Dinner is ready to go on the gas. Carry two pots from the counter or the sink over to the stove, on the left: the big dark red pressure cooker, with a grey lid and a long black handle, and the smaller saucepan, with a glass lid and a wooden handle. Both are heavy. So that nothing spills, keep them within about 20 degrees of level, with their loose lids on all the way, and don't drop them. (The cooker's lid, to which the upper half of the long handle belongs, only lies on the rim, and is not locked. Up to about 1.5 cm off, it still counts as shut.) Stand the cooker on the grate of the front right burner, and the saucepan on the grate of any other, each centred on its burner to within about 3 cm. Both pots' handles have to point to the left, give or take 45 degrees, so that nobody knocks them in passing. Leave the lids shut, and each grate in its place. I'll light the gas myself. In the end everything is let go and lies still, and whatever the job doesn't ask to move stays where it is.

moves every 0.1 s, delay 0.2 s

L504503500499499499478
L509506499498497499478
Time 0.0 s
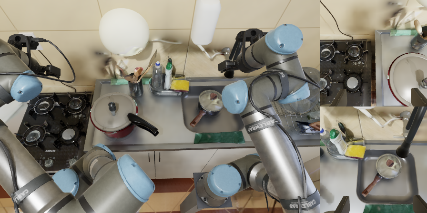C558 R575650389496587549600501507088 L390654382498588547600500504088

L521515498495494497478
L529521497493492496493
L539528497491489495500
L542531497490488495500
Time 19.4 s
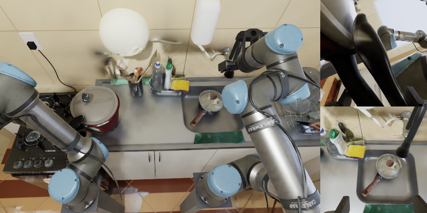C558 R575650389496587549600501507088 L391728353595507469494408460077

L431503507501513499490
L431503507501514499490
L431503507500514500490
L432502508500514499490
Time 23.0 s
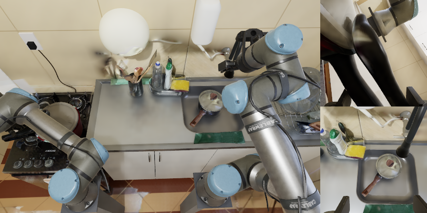C558 R575650389496587549600501507088 L308765363565508424472410466077

L500502500497499506508
L499501501494499512500
L499501501492498516500
L498500502492498518500
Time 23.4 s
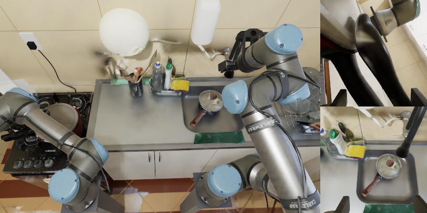C558 R575650389496587549600501507088 L308765363565509425475408468087

L498500502493498517500
L493497509498498515500
L489495514503499514500
L485493520508499513500
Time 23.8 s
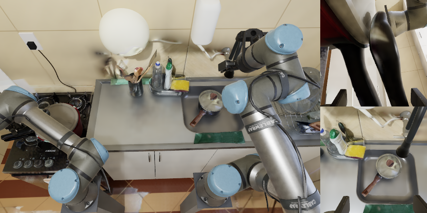C558 R575650389496587549600501507088 L307765363564516425496403476087

L483492521509499514500
L487494517507499510500
L490495513505499508500
L495498507502500504500
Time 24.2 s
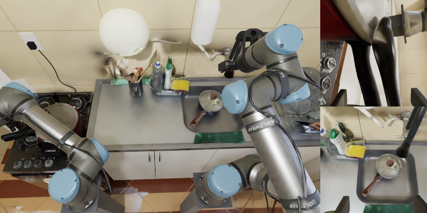C558 R575650389496587549600501507088 L302763370562532428511406468087

L497498504
hold
hold
hold
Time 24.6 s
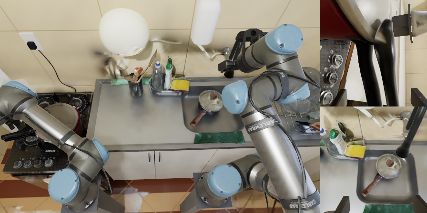C558 R575650389496587549600501507088 L300762372560537429516408465087

L500495501502500501500
L501489500503500501500
L502472499508500502500
L501460499511501503500
L505446499515501505500
L509441500517501505500
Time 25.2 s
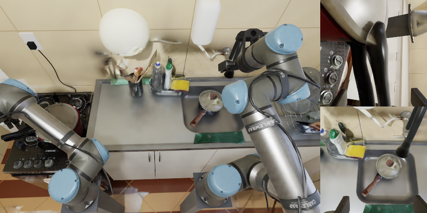C558 R575650389496587549600501507088 L301756372559542432517410459087

L521444502518499505483
L529450505517498504483
L545463509515496502483
L554471512514495501500
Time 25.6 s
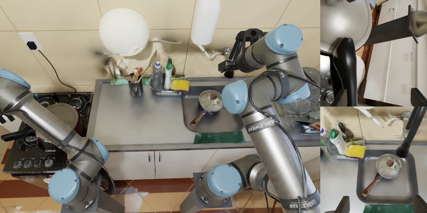C558 R575650389496587549600501507088 L305736372556559442522422441080

L568484516512494499500
L575490518511492498500
L579495519510492497500
L579495519511491498500
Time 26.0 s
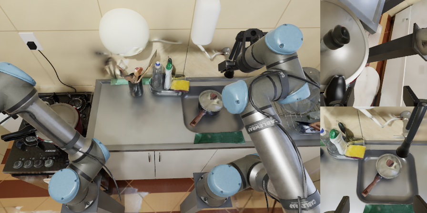C558 R575650389496587549600501507088 L326727376559568457527433431070

L579497518510492499500
L580499517510491499500
L580501517510492499500
L580502516510492500500
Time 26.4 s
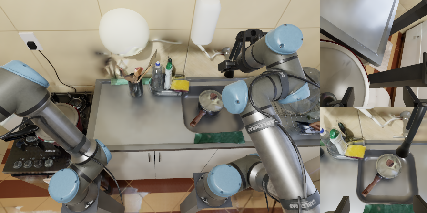C558 R575650389496587549600501507088 L356725382565571473533442426070

L579504516509492501500
L579506515508492501500
L579509514508492501500
L580510513508492502500
